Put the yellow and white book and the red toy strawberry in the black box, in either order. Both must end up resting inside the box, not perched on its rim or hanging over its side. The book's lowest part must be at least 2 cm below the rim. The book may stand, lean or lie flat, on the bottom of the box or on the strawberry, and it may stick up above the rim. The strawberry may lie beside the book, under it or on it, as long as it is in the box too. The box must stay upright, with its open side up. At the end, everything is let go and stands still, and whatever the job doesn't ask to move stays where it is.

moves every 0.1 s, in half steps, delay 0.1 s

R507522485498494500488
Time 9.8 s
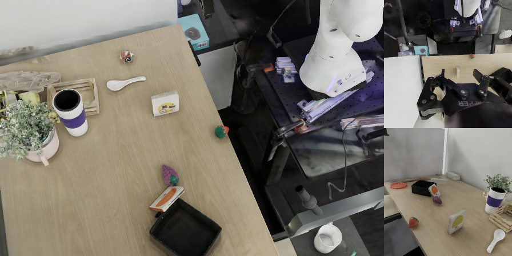C558 R507733495513599509528505404088e616650505

R511544471498486502488
R518566456496480502491
R521578448494478505500
R525580446494476505500
R527578445493476507500
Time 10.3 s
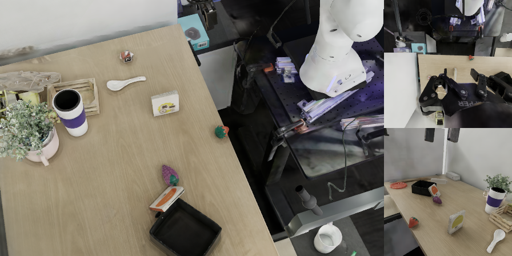C558 R509744489512599510537505407076e616650505

R527576443491476507500
R529574443491476507500
R529574445491476507500
R529574445491476507500
R529574445490476505500
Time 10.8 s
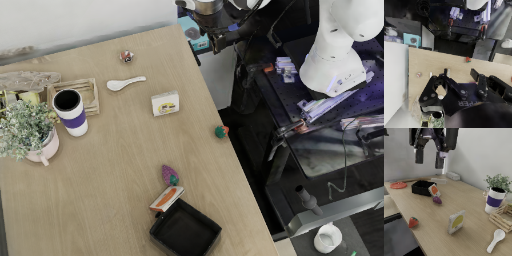C558 R513758480508599509550504414076e616650505

R529574443490478505500
R525576444490478505500
R523578444490478505500
R523580446490476505500
R523580446492476503500
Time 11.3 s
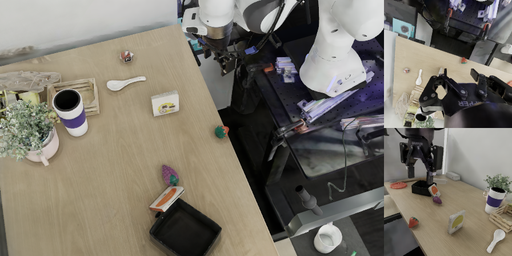C558 R517772470504600506562502422076e613649504

R523580448492476503500
R521580448492476503500
R520582450492476505500
R520584452492478505500
R515560465492484503500
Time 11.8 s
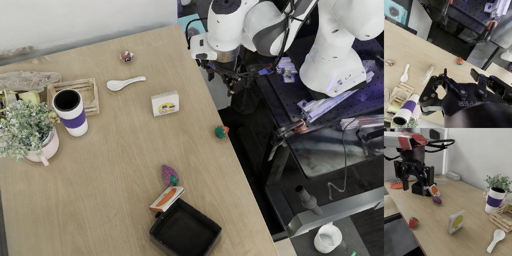C558 R521787462501600503573501432076e606649500

R511556469494486501500
R508550473494488503500
R508548475494488503500
R508540479494490503500
R507536483496494500500
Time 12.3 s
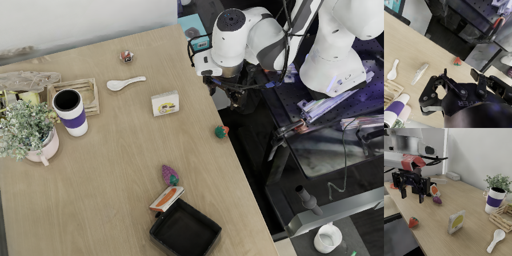C558 R523796458501600502578501438076e598650495

R505530486
R505526488
R503524488
R503522488
R503522488
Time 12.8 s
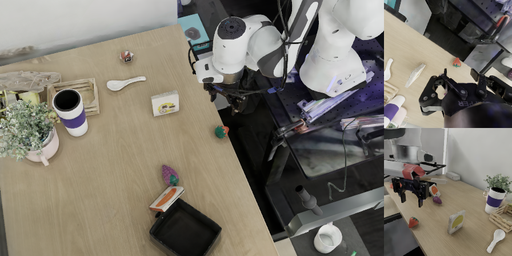C558 R523801457501600502579500438076e593651492

R503522488
R503518488
R501512490
R501506492
R499502492
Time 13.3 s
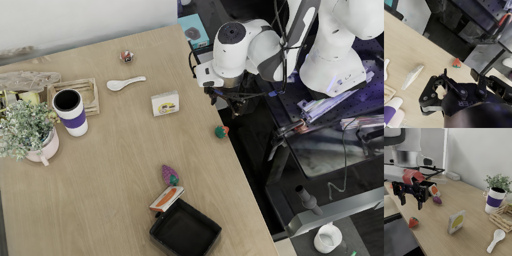C558 R524804456501600502579500439076e591651491

R499500492
R499500492
R499500494
R502500496
hold
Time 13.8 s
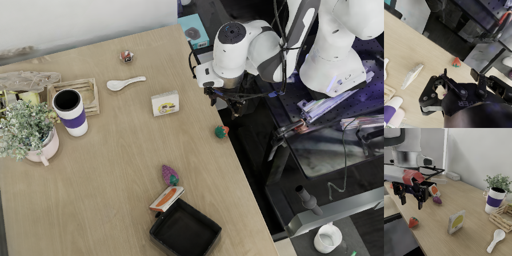C558 R523804455501600500579500439076e590652490

hold
hold
hold
R497528492
R494554480
R494580480
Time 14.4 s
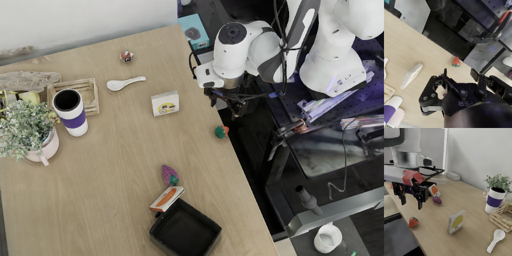C558 R523805454500600500579500439076e588653489

R494596482
R491576489
R487572491
R485562491
R485558491
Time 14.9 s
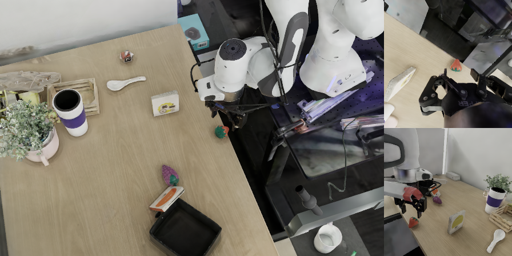C558 R524819453500600500579500439076e576658481

R487546493
R487540493
R486534495
R486530495
R488526495
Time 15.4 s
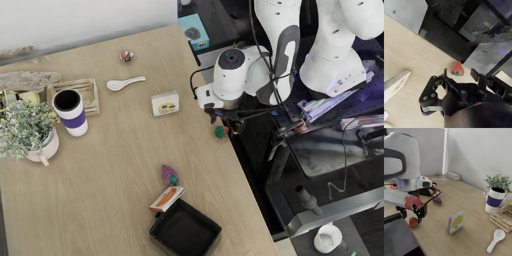C558 R524826453500600500579500439076e570662477

R488526497
R488524497
R488524497
R488520497
R488514497
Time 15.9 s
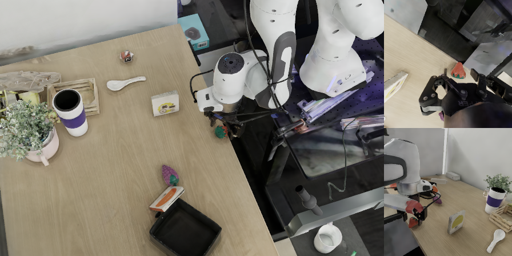C558 R524830453500600501579500439076e566665475

R490508497
R490504499
R490502499
R490502499
R494502501
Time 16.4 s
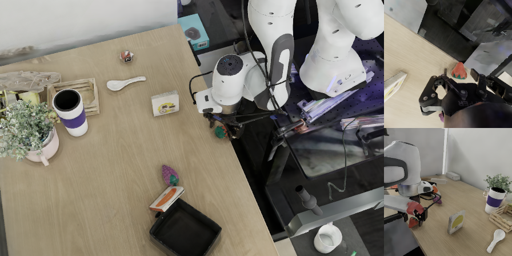C558 R523831452500600500579500439076e565666475

hold
hold
hold
hold
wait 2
R502500500500500500460
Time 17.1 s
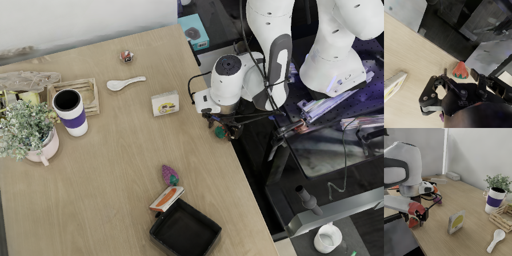C558 R523831452500600500579500439076e564666475

R502500500500500500460
R502500500500500500460
R500498502500500500460
R500498502500500500460
R500498502500500500460
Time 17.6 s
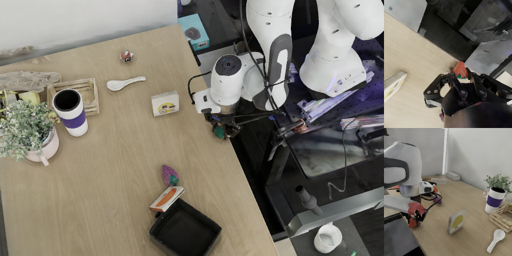C558 R522831452500600500579500439041e564666475

R502500502500500500460
R502500502500500500460
R502466502500500500460
R502432502
R502388500
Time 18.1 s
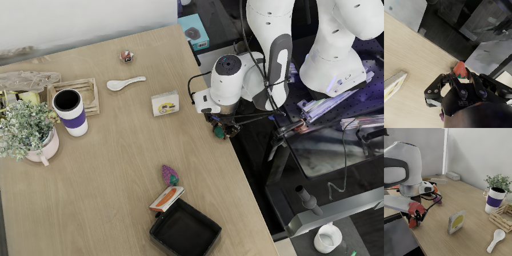C558 R522830452500600500579500439041e567664477

R502348498
R501340486
R502346476
R500378458
R497410442
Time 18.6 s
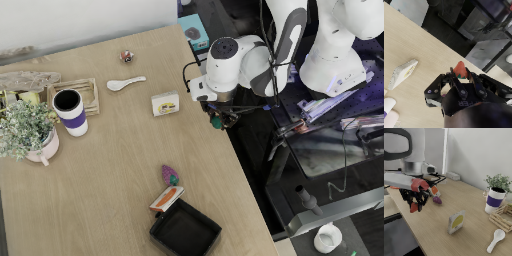C558 R519807448501600499579499439041e581655484

R489444427
R480468415
R474484410
R470496406
R465504405
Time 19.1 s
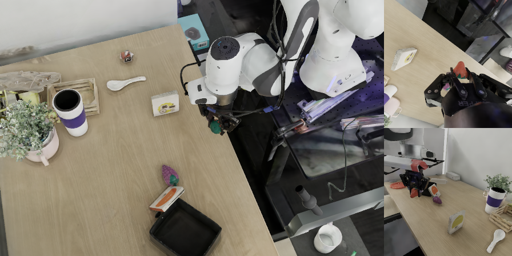C558 R517799434500600498580499440041e586654484

R463510403
R463510403
R463510403
R463510403
R463508401
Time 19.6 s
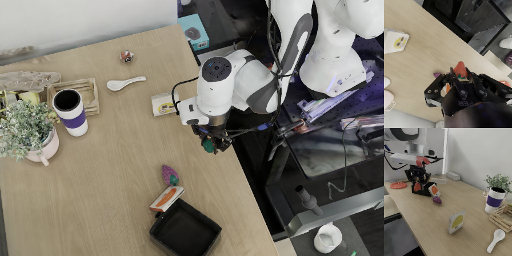C558 R511799418500600498580499440041e579658477

R463508401
R461508401506500499490
R461510401
R461510401
R461510401
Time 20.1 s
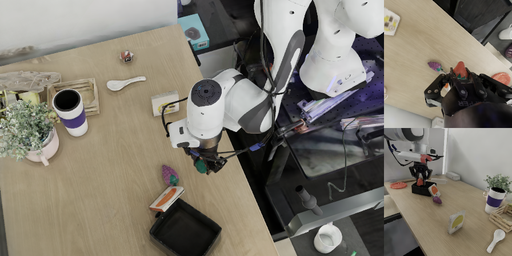C558 R506799401501600498580498441041e573664469

R461510401
R461510401504504502490
R461512401504504502490
R461512401506502501490
R461512401506502501490
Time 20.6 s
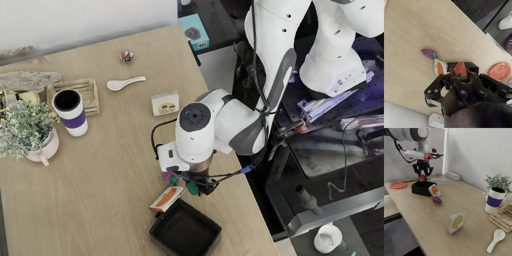C558 R500799385502600498580497440041e567671461

R461512399506502503490
R461512399506502503490
R471512424506502503490
R474514430504504504490
R474516438504504504490
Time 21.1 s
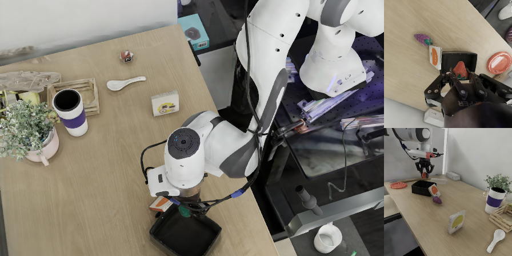C558 R495799370502600498581497441041e563680454

R477514442506504503490
R482512451506502503490
R484518459506502503490
R489524465506502503490
R489526471506502503490
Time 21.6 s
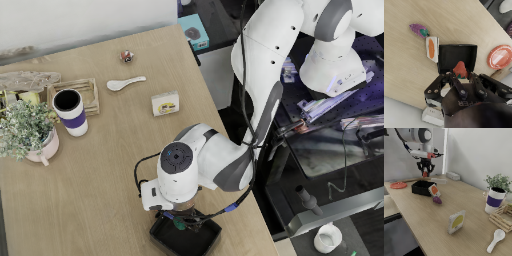C558 R492800363502600498581497441041e561687450

R492526475506502503490
R494524476505504506490
R494522476505504506490
R496520476505502506490
R496516480507502505490
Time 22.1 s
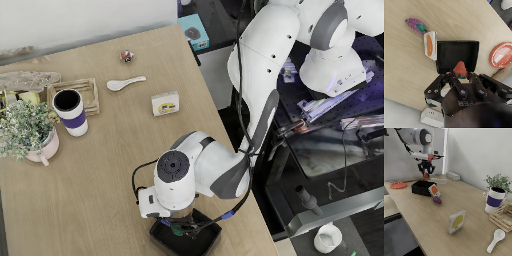C558 R491804360502600498580497441041e559691448

R499512484507502505490
R499510488506502503490
R499508490506502503490
R501506492506502503490
R501506494504502504490
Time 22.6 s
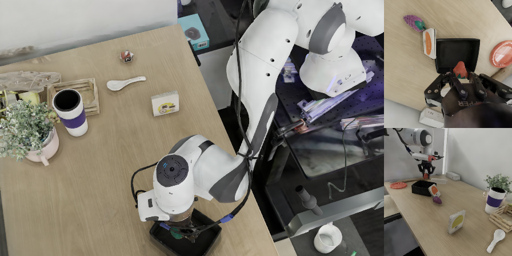C558 R490805359502600498581497441041e559693447

R501506494504502504490
R502506496
hold
R496500502
R496498504
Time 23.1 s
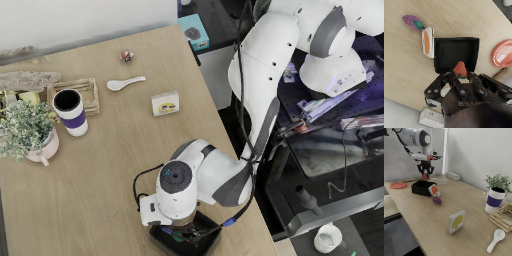C558 R491806358501600500580499440041e559694445

R496498504
hold
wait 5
R505522506
R507546509
R507570509
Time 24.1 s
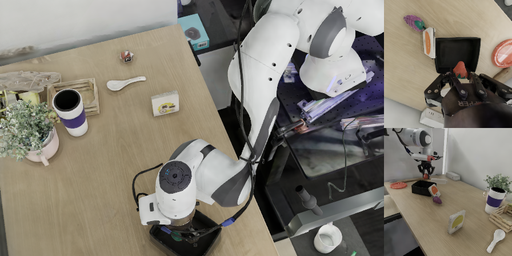C558 R490807359501600501580500440041e559695445

R503584508
R498568500
R494562497494500505490
R492552495494500505490
R491546493494500505490
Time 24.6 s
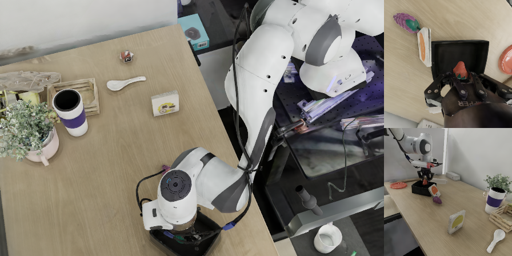C558 R492819360502600502580499440041e557700444

R491538493494500505490
R491534491494500505490
R489530489494500505490
R489528489496500504490
R487526489497500506490
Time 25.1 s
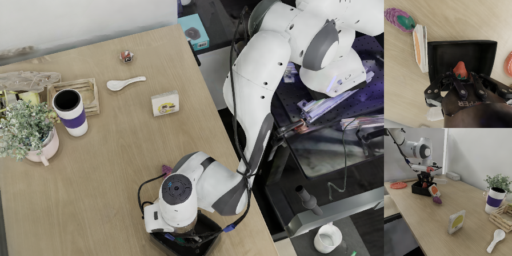C558 R492824361503600502580499440041e557703443

R487526487495500507490
R487526487495500507490
R487524487494500505490
R487518489494500505490
R487512487494500505490
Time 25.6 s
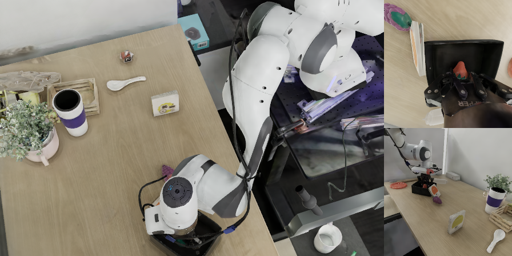C558 R492828361502600502580499440041e556705442

R487508487494500505490
R487506487494500505490
R489508489494500505514
R491508491496500504514
R493506495498500502514
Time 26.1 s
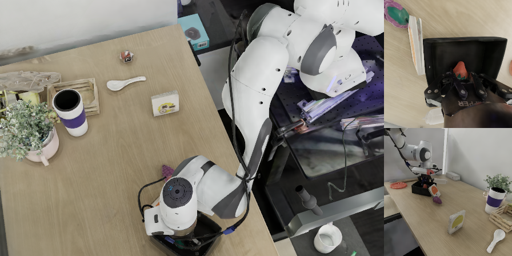C558 R491829360501600501580500440047e556706442

R496504498498500502508
hold
hold
hold
R502498502
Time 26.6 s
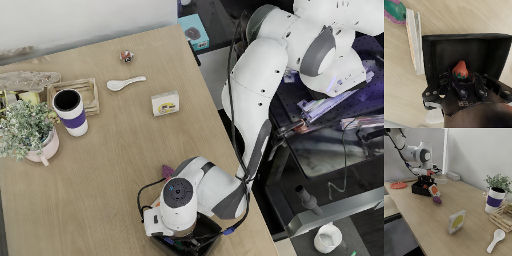C558 R490829359500600500580500440055e556705442

R502498502
R502498502
R502498502
R502498502
R502498502
R502498502
R502498502
R502498502
R502498502
R502464502
R502428502
R502384504
R509350509
R513346533506506495500
R517354553505512493500
R517390577505516493500
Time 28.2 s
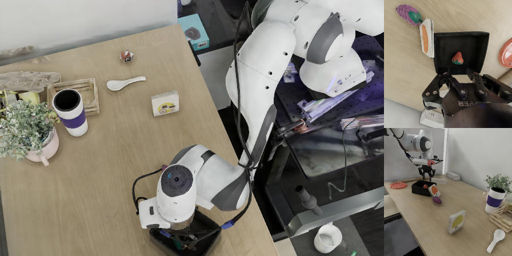C558 R488806358497600498579501438055e559695446

R512424595505516492500
R514458609503516492500
R514478615503516492500
R514488613501516492500
R511492605497516494500
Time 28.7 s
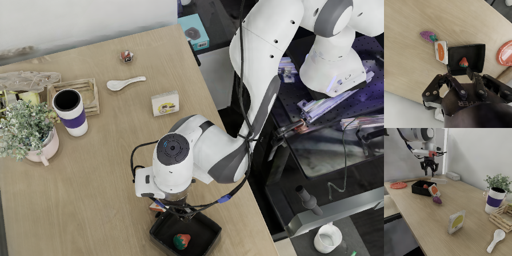C558 R486797375498600502572503431055e561682454

R511492601495516494500
R511492599493516495500
R511490597493516495500
R511488597494516497500
R508486596494516497500
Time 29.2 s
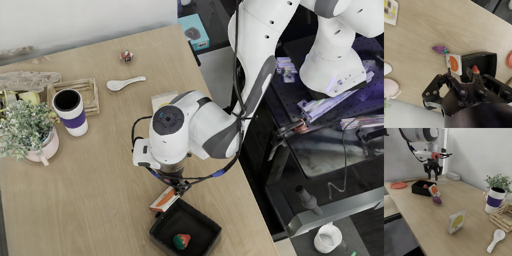C558 R484798394499600503565503424055e563675461

R508486594494514497500
R508488594494514497500
R506488592494514497500
R506488592494514497500
R504488590494514497500
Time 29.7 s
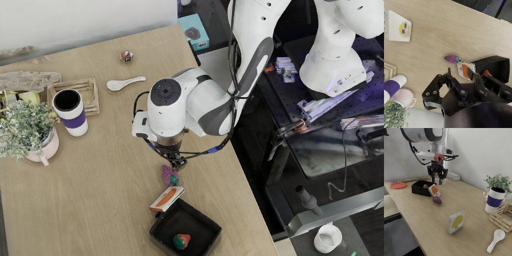C558 R482798412499600503557503418055e565669469

R504488590494512497500
R502488588492512499500
R500488588492510499500
R500488588492510499500
R500488588494510499500
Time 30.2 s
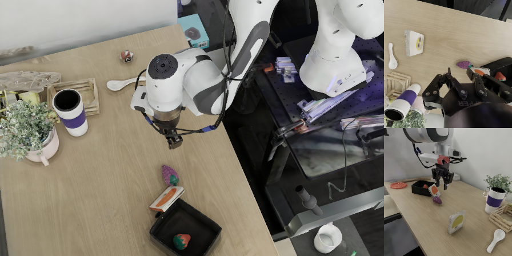C558 R481798430500600503548503412055e567665475

R500488586494512499500
R497488585492512499500
R497488585492510499500
R495488585492510499500
R495488585492510499500
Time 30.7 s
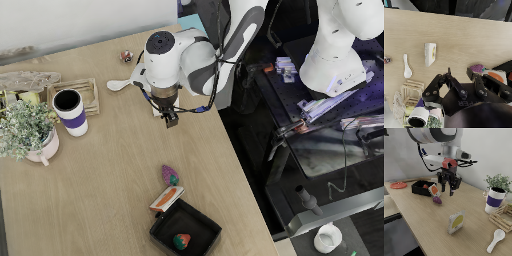C558 R479798448500600503540503408055e568662481

R495488585492510501500
R493488583494510501500
R497488554494506501500
R496488547494506501500
R497490538492506501500
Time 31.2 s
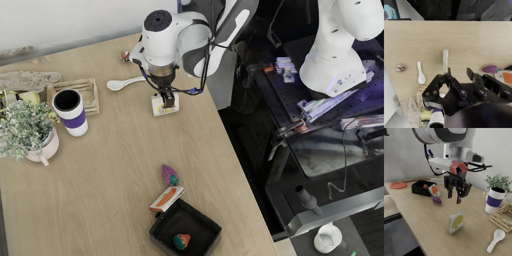C558 R478798464501600503532503405055e569661485

R496490541492504501500
R495490533492502501500
R496494526492502501500
R496496520494502501500
R497498514494502501500
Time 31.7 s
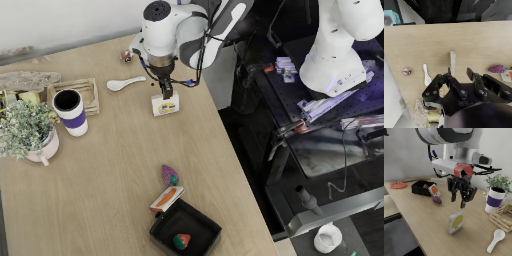C558 R477798472501600503528503404055e569660487

R495498512494500501500
R495500512494500501500
R493500513492500503500
R493502513492500503500
R493502511494500501500
